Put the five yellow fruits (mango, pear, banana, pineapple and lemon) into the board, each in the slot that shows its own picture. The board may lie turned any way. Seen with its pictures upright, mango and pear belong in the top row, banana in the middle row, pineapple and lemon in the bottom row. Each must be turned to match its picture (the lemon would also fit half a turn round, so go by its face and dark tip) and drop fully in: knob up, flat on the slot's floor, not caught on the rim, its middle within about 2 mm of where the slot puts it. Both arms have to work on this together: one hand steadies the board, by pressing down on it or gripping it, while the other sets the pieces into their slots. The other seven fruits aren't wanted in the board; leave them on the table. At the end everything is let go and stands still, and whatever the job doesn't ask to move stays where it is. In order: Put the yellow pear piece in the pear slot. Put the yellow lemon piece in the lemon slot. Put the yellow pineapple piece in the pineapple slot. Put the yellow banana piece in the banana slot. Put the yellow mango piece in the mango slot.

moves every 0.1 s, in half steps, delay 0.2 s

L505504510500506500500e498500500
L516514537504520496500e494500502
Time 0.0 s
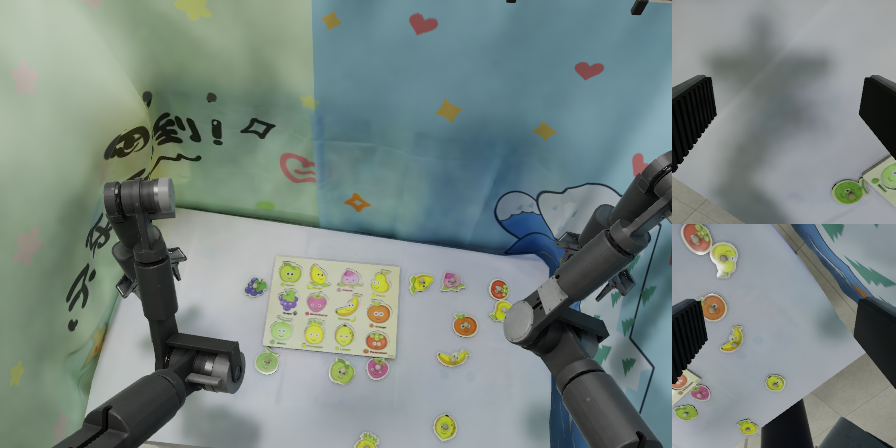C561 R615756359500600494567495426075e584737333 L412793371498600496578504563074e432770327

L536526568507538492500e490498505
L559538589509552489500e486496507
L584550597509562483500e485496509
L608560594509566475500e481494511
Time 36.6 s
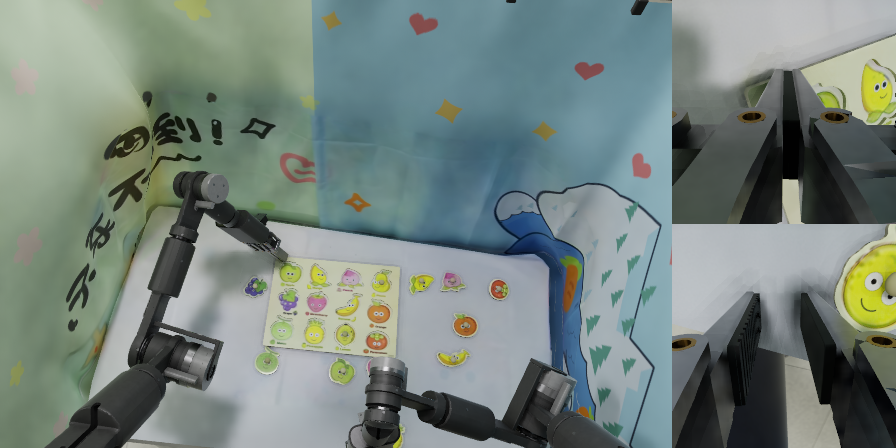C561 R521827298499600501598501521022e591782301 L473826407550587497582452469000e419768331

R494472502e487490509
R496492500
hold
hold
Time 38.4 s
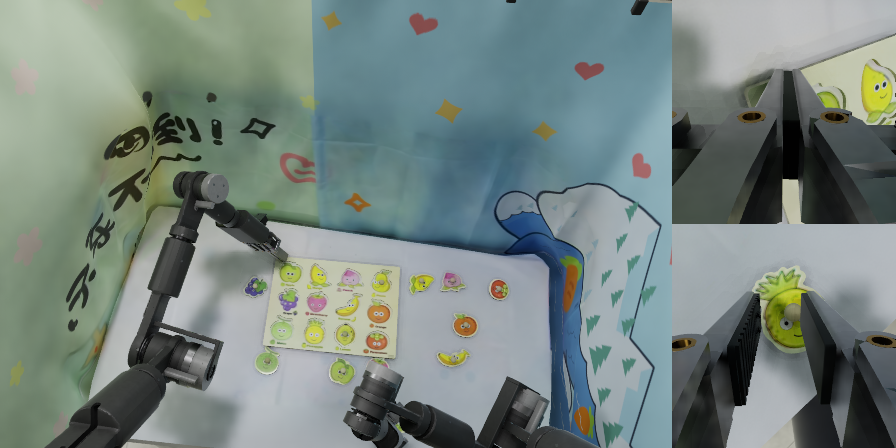C561 R534819307524596516556500417022e578785292 L473826407550587497582452469000e419768331

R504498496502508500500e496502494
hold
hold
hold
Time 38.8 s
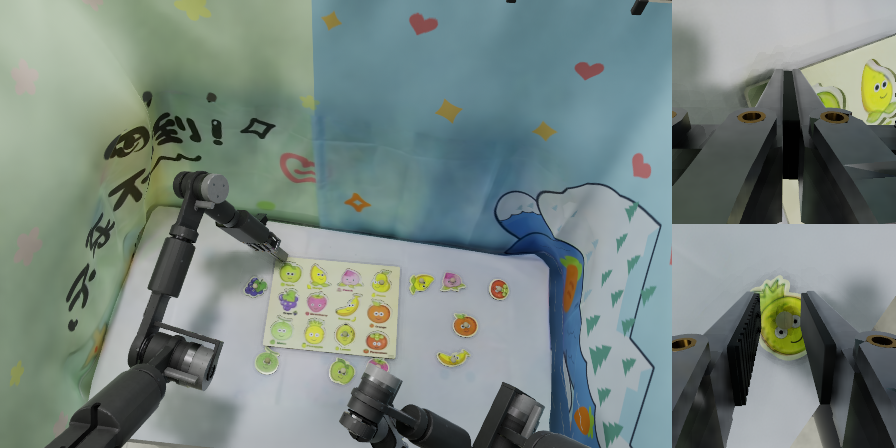C561 R535819306526595515547502412022e577786290 L473826407550587497582452469000e419768331

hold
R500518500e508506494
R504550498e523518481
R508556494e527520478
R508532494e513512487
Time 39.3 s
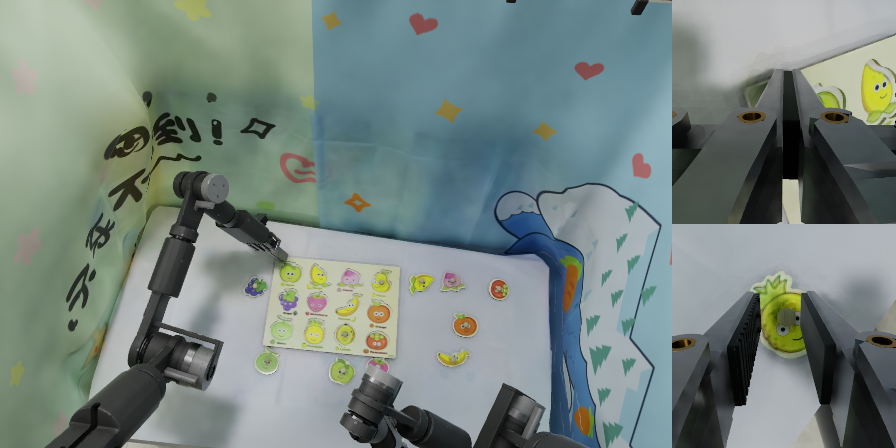C561 R534823307525596516547502412022e578787289 L473826407550587497582452469000e419768331

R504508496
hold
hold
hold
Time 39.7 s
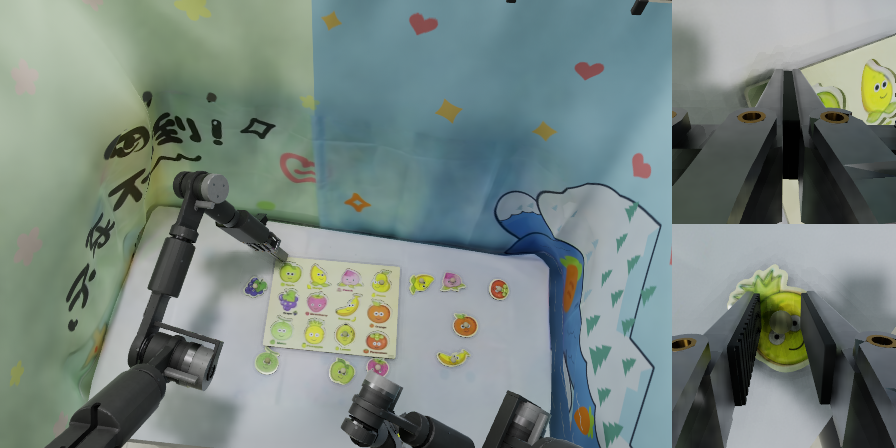C561 R535827306526595515547502412022e580789286 L473826407550587497582452469000e419768331

R500500500500500498485
R500500500500500498485
R500500500500500500490
hold
hold
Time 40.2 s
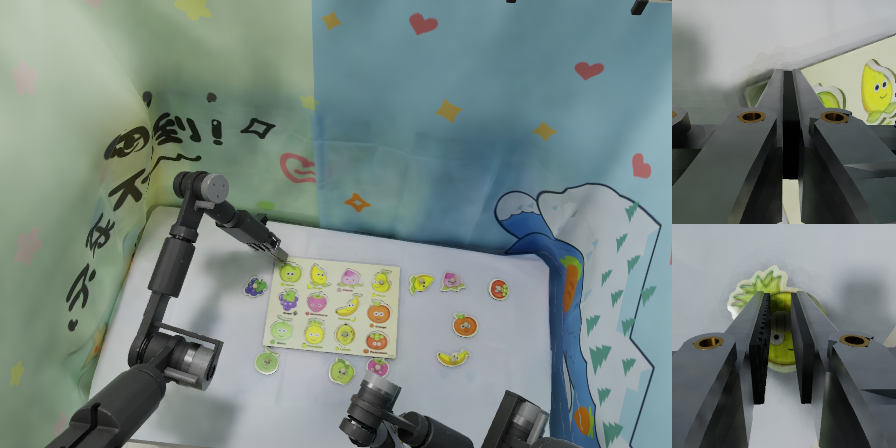C561 R535827306526595516546502411011e580788287 L473826407550587497582452469000e419768331

hold
R500470500
R500440500
R494458502
R494488504e499490516
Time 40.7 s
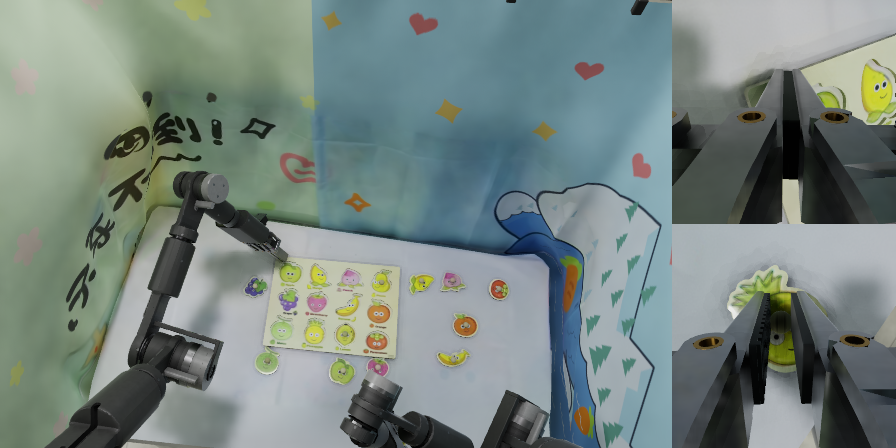C561 R536822305527595514546500411011e579788287 L473826407550587497582452469000e419768331

Re505496512
R502498504
hold
hold
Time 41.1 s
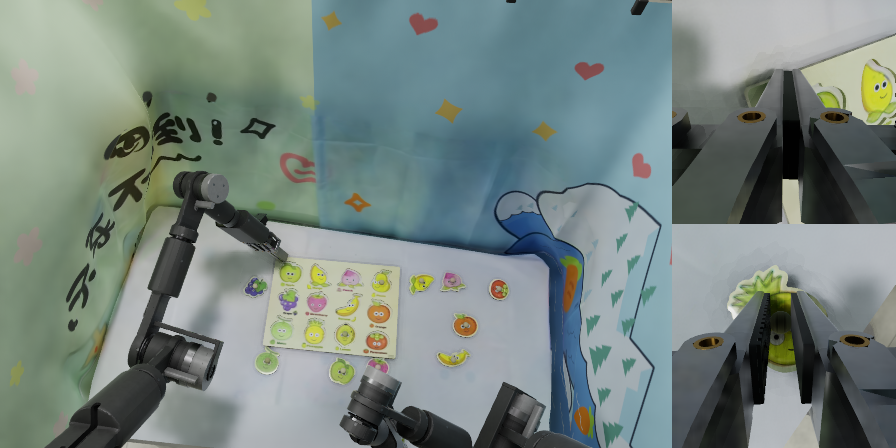C561 R535820305526595515546501411011e577786290 L473826407550587497582452469000e419768331

hold
R501500512500510502500e500498502
R505498546502536502500e494496506
R517500581502568502500e487490511
R530502596500586502500e485488515
R544506592498586502500e487486517
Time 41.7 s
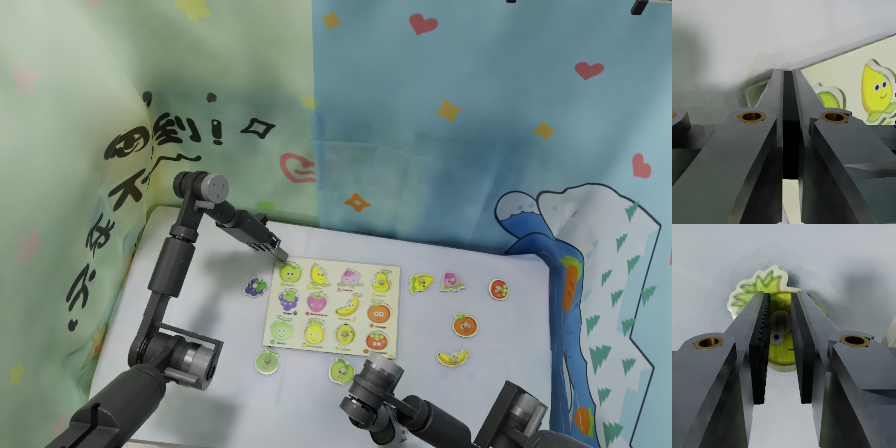C561 R537820314529595509521502402011e576785291 L473826407550587497582452469000e419768331

R544508571496572500500e489488517
R533508542496546498500e493492510
R513504515498518500500e496496504
hold
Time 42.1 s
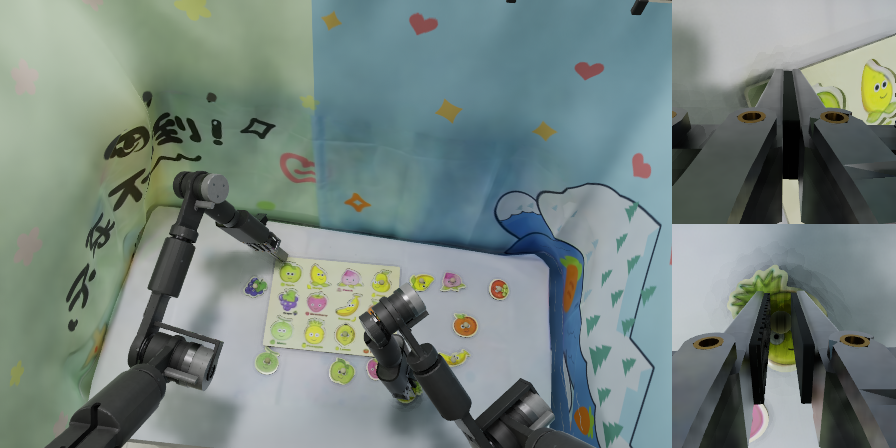C561 R545822329529595492471501404011e574783294 L473826407550587497582452469000e419768331

hold
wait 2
R500510500e496504492
R500532498e493512476
R500538494498500500500e492514474
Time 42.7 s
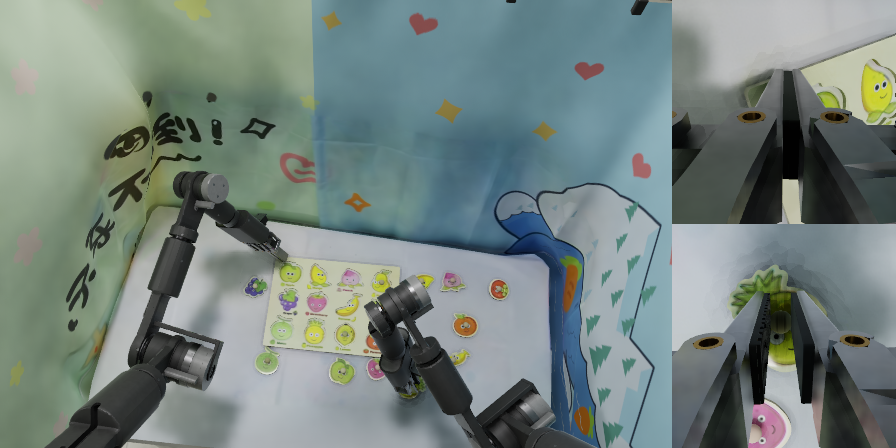C561 R546822331529595492469502405011e574783293 L473826407550587497582452469000e419768331

R498522492e495506486
R498506498
hold
hold
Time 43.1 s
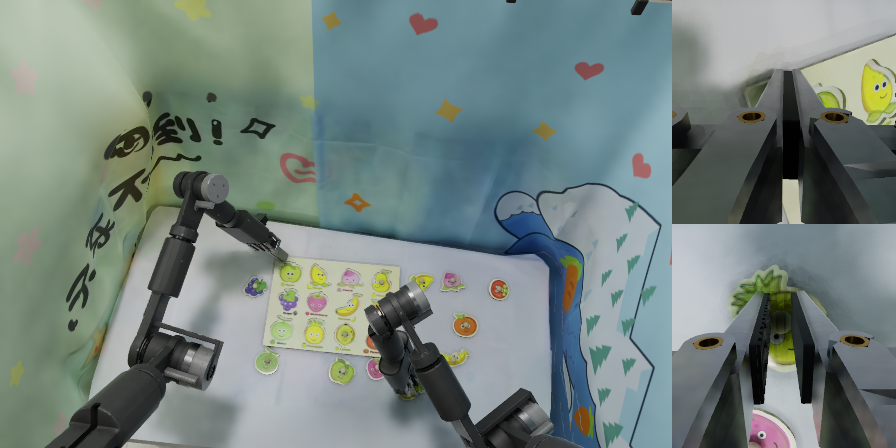C561 R546827330529595492469501405011e573784290 L473826407550587497582452469000e419768331

hold
R500500500500500500513
R500500500500500500513
R500500500500500500511
hold
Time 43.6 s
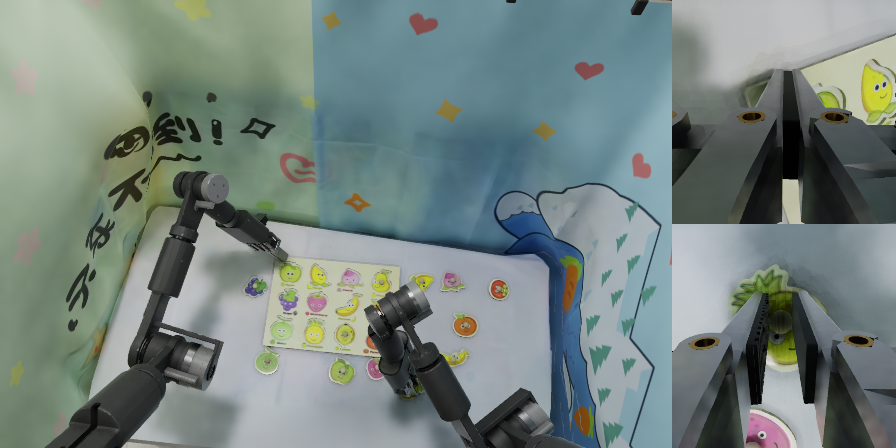C561 R545827330529595492469501405020e573784291 L473826407550587497582452469000e419768331

hold
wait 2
R500470500
R500440500
R498456504
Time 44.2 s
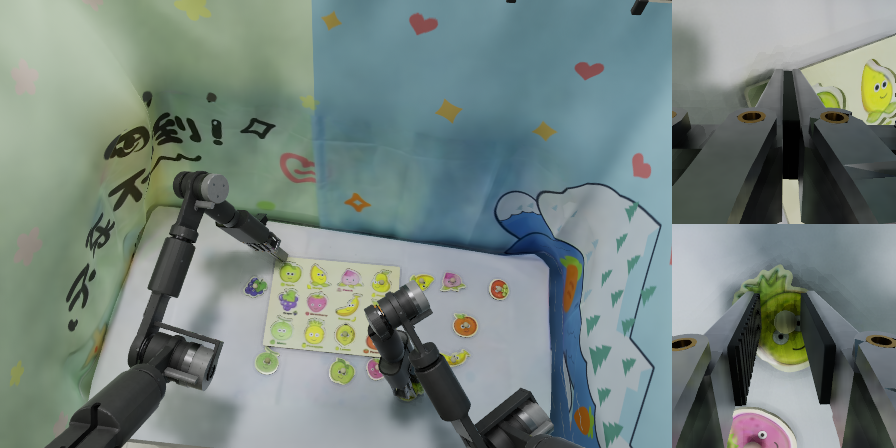C561 R546825329529595490469500405022e573784291 L473826407550587497582452469000e419768331

R498486504e507492518
Re509496511
hold
hold
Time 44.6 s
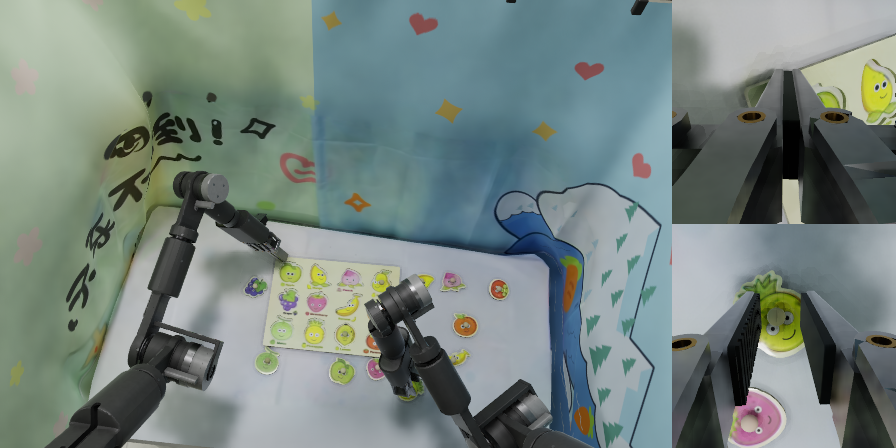C561 R545820330528596491469500405022e572782294 L473826407550587497582452469000e419768331

hold
R500500500500496500500e502500502
R502500502500484500500e504502500
R502502506502470500500e508506496
R502502506502458500500e512510493
